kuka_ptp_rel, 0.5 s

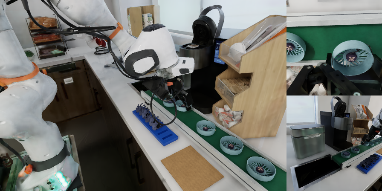R joints -32 -4 20 -147 11 164 -16, 520 -118 98, 35 -5 -94, 12 99 0, 65. Camera 95 -566 488, 41 77 -48, 85 -52 -10

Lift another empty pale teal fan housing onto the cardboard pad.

PTP_REL {A1 -21.67, A2 -5.50, A3 9.86, A4 -4.14, A5 -20.50, A6 -2.64, A7 52.55}
GRIP(25.0)
